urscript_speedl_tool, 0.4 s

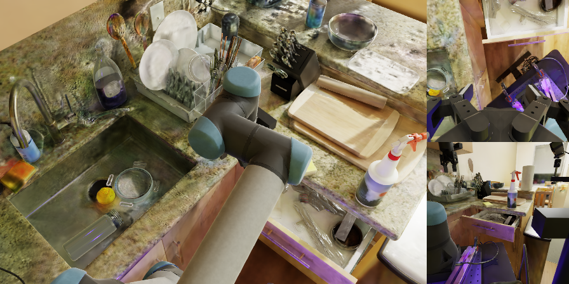R 57 792 544, 0 100 -3, 66 -2 -75, 85. Camera 1247, 0 78 62, 100 0 0

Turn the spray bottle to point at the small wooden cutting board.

speedl(in_tool([0.140, 0.023, -0.053, 0.00, 0.00, 0.15]), a=5)
rq_move(0)
